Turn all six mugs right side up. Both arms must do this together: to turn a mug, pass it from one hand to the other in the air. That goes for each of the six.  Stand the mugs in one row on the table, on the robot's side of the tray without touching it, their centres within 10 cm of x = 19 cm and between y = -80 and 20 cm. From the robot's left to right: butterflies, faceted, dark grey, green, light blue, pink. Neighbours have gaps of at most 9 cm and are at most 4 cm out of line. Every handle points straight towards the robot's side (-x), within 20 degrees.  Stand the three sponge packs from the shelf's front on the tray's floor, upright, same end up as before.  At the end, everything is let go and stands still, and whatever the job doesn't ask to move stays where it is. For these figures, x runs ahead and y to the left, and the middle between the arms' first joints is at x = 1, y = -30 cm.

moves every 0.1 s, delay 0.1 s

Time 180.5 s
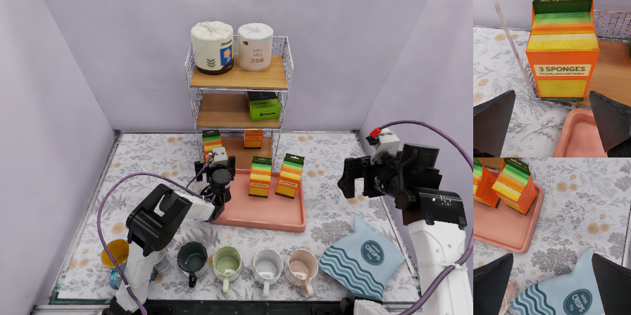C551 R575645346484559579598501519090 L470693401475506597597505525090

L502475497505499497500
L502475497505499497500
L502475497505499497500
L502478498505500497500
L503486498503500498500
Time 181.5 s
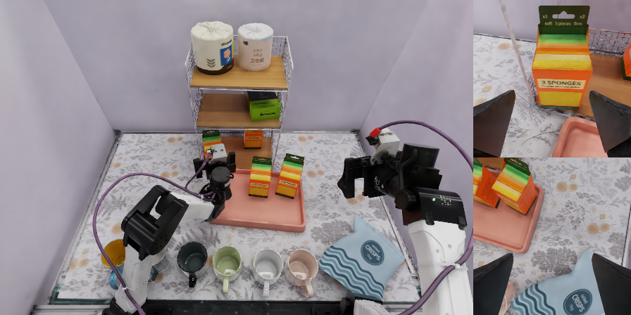C551 R575645346484559579598501519090 L470686401474502597597500526090

L500504500
L499504500
L500504500
L500504500
L500504500
L500504500
L500504500
L500504500
L500504500
L500503500
L500503500
L500503500
L500503500
L504503502500503500492
L508503504500506500492
L508502510500506500494
L507501516500506500500
L506499520500504500500
L503497522500503500500
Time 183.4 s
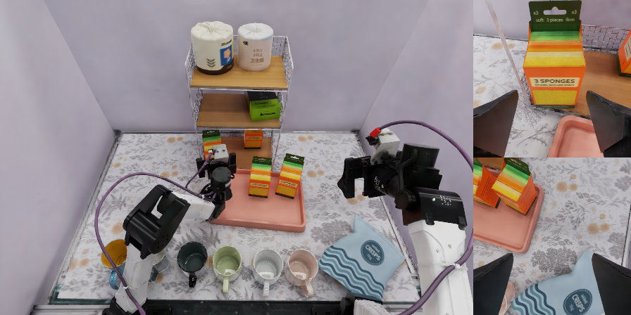C551 R575645346484559579598501519090 L473687402478502598598501522083

L499498520
L498499516
L498501514
L499501513
L498500514
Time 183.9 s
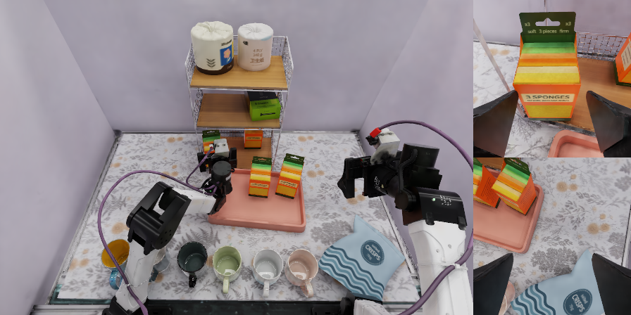C551 R575645346484559579598501519090 L473687408479502598598500521083

L497500514
L497499512500500500500
L498500509
L499500506
L499500505
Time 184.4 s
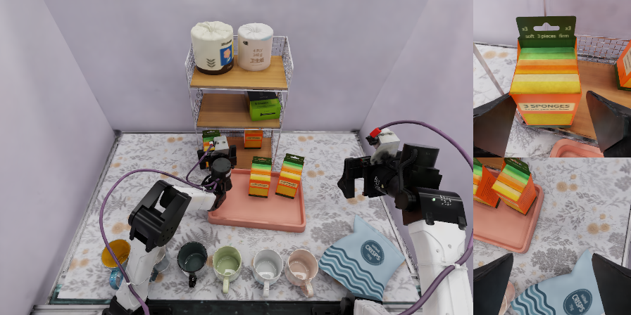C551 R575645346484559579598501519090 L473687411479502598598500521083

L499498504
L498498504
L498498504
L498499503
hold
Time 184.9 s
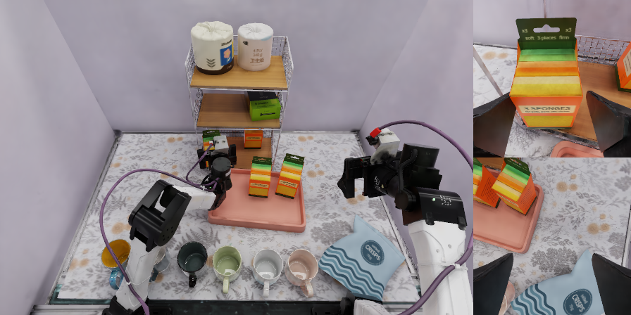C551 R575645346484559579598501519090 L473686412479502598598500521083

hold
hold
hold
hold
hold
L501500500500500500460
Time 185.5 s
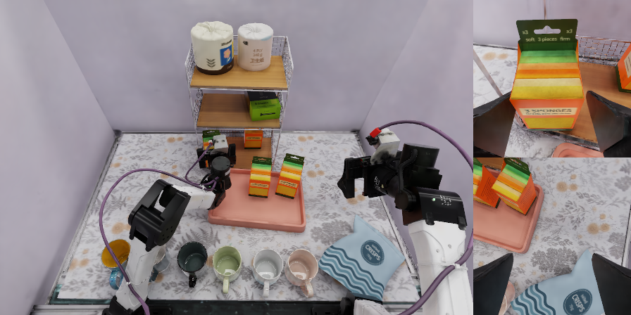C551 R575645346484559579598501519090 L472687412479502598598500521083

L501500500500500500460
L501500500500500500460
L500500499500500500460
L500500499500500500460
L500500499500500500460
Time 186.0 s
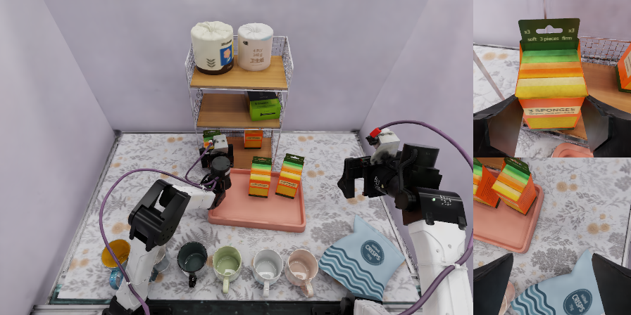C551 R575645346484559579598501519090 L473687412479502598598500521064

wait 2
L500496500
L500492501
L500487501
L500482501
L500476501
L499471500
L499465499
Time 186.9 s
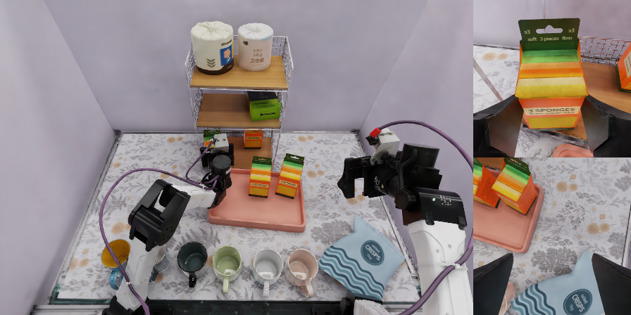C551 R575645346484559579598501519090 L473686413479504598598502521064

L499460498
L501457495503500498490
L503455492504500498490
L505457487505500497490
L506460484505499497490
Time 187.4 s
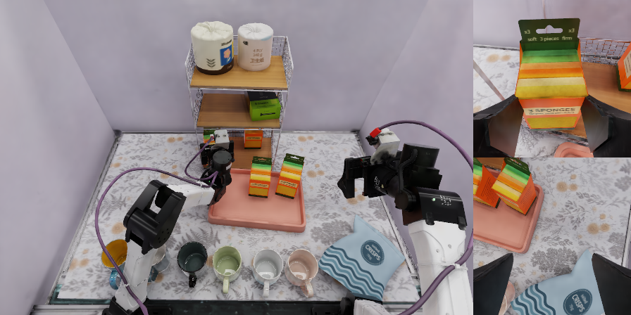C551 R575645346484559579598501519090 L473682412479506598598504520064

L511465476505500497490
L513471469504499498490
L513479463503499498490
L512482462503498498490
L510482462503498498490
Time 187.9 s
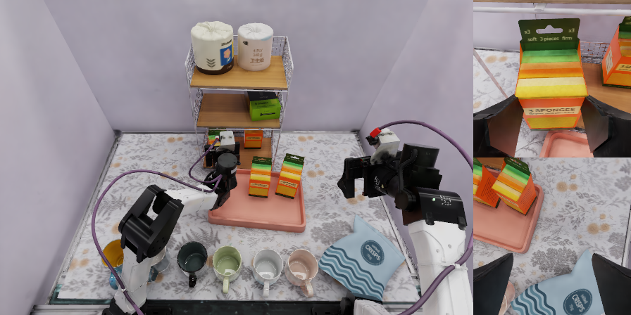C551 R575645346484559579598501519090 L479677404482505598598504518064

L508480462504499497490
L507477462505501496490
L507474461506503495490
L507473460506508495490
L508473459505512495490
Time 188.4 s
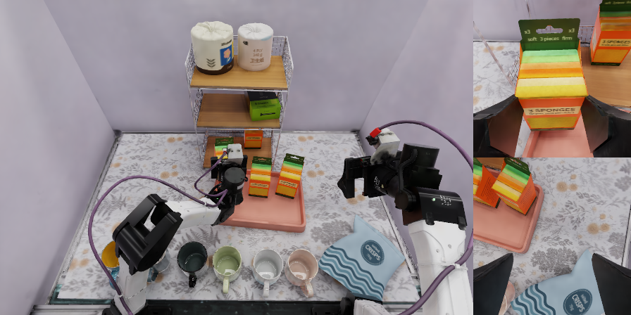C551 R575645346484559579598501519090 L485677391487507599599506513064

L508484458505517495490
L510492462505519494490
L510497471505516495490
L509502483505511495490
L508501491505507494490
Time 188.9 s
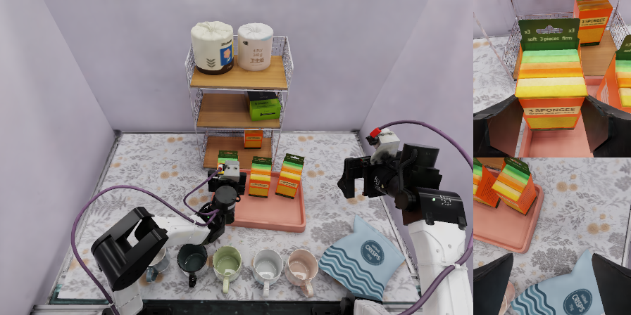C551 R575645346484559579598501519090 L486679377503507600600505497064

L505502494505504494490
L503507495504503496490
L503511496503502497490
L502509496503502497490
L502505496503502497490
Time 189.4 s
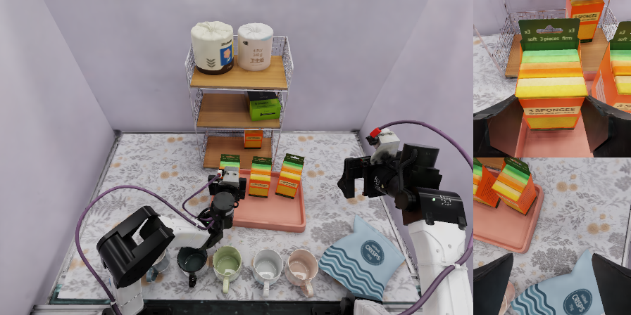C551 R575645346484559579598501519090 L487683376507505600600503493064

L502504495503502497490
L501504496503501497490
L501505496502501498490
L501504496502501498490
L500502495
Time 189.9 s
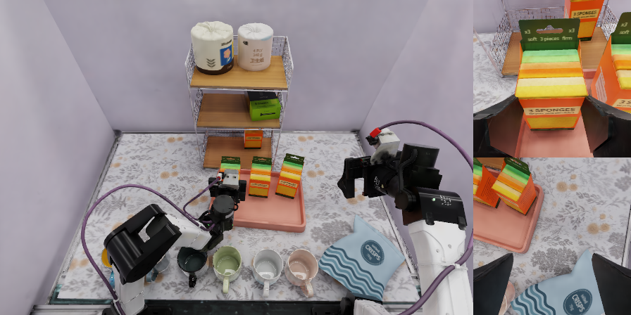C551 R575645346484559579598501519090 L488685377507504600600502493064

L500502495
L500502495
L500501495
L500501495
L500501496
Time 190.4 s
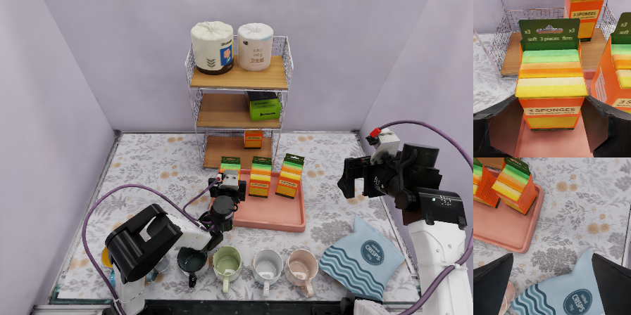C551 R575645346484559579598501519090 L488686376508503600600501492064

L501501497
L501501498
hold
hold
hold
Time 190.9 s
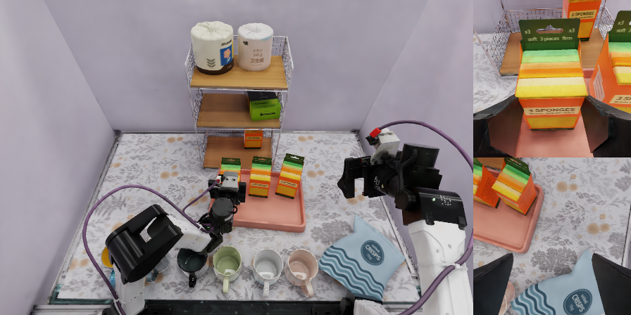C551 R575645346484559579598501519090 L488686375508502600600500492064

hold
L499500500500500500528
L499500500500500500528
L499501500500500500526
hold
hold
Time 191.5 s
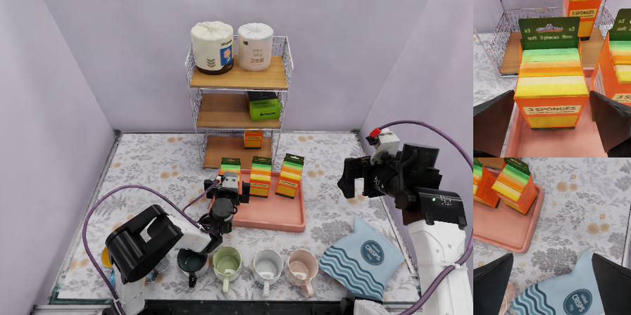C551 R575645346484559579598501519090 L488686375508502600600500492090

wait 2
L499496493
L499492486
L497486476
L497475469
L485466469500498498500
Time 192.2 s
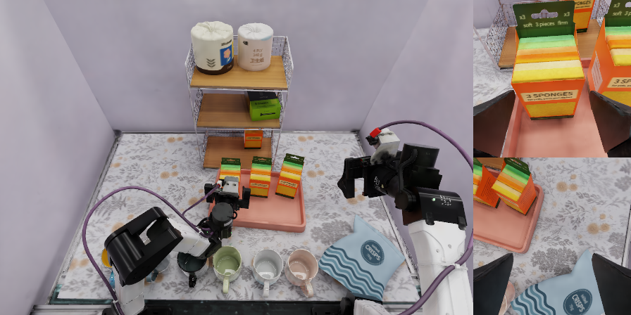C551 R575645346484559579598501519090 L489687370511504599599502489090

L474466471498497499500
L468474477496497500500
L463481483494497501500
L459489488491498503500
L454493491489498504500
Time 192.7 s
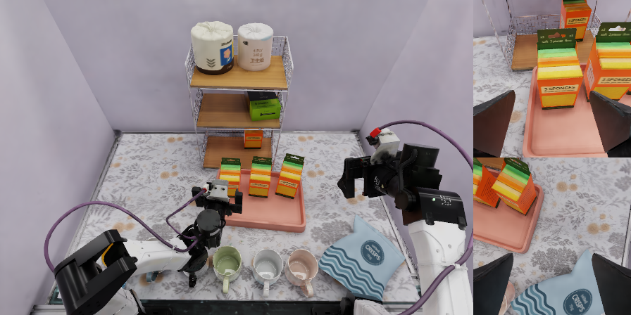C551 R575645346484559579598501519090 L481674360512503599599499488090

L462497494490499503500
L464499494489501503500
L465503493488502504500
L458503492486502505500
L467501492489502503500
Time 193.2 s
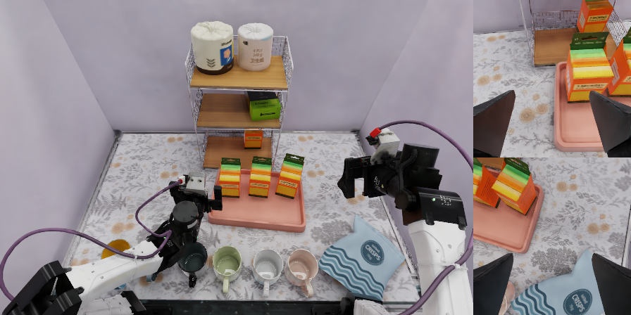C551 R575645346484559579598501519090 L466667359510510599599500490090

L468500491488503503500
L469500492487504503500
L462494492487504503500
L470487494491503501500
L473482492491504500500
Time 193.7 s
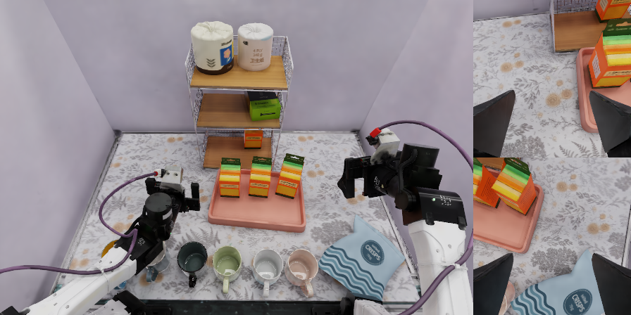C551 R575645346484559579598501519090 L450666357509522597599502490090

L473484491489505501500
L465483490487505502500
L470483490490504502500
L474484488489506502500
L475486486487507502500
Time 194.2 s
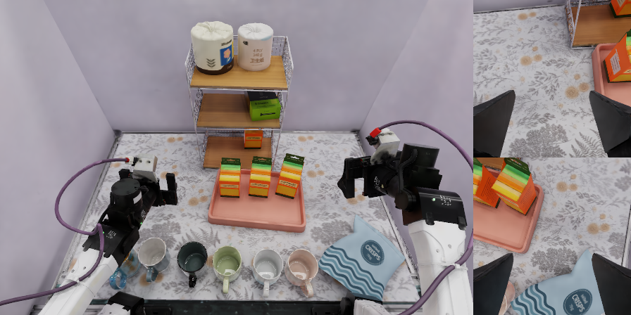C551 R575645346484559579598501519090 L436659356509532594599500490090

L469482486486507502500
L473484488489505502500
L477486486488507501500
L480489485487508501500
L478485486487508501500
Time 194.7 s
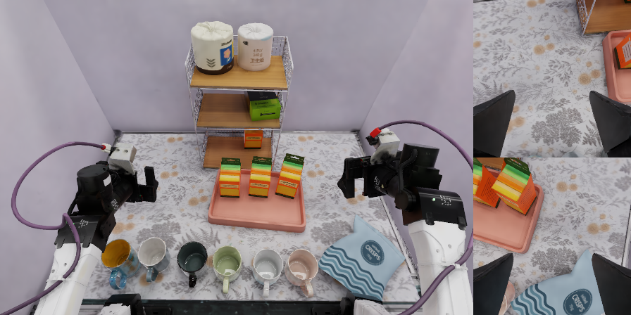C551 R575645346484559579598501519090 L424653353511543589599501487090

L478484487489506501500
L491491487492507500500
L495494487493506500500
L495494488493505500500
L492490490494504500500
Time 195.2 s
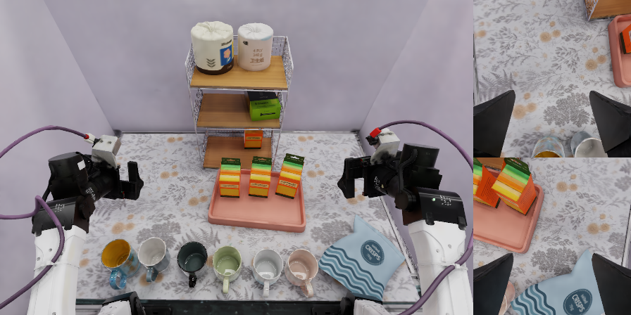C551 R575645346484559579598501519090 L416650351514553584599500483090

L492488492496503500500
L494490491496503500500
L495491491496503500500
L495490492497502500500
L494490493497502500500
